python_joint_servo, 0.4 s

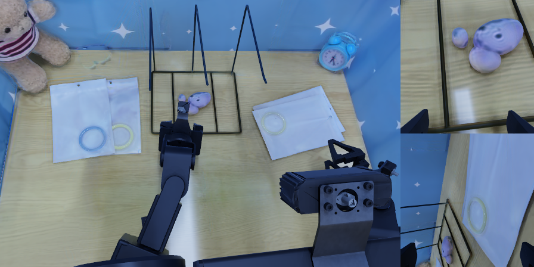R joints 30 2 -18 -132 -80 -30 30, 272 -264 109, 91 13 -40, -37 -23 -90, 79. L joints -2 -8 -26 109 3 16 -53, 396 99 62, 77 -15 -62, -18 -98 1, 58. Camera 45 158 810, 40 -13 -91, -11 -99 9
right.servo_j([0.524, 0.029, -0.310, -2.296, -1.398, -0.532, 0.524])
right.gripper.move(0.079)
left.servo_j([-0.034, -0.137, -0.447, 1.910, 0.047, 0.287, -0.929])
left.gripper.move(0.058)

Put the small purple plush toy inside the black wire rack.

right.gripper.move(0.080)
left.servo_j([-0.127, -0.168, -0.411, 2.038, 0.005, 0.337, -0.935])
left.gripper.move(0.059)
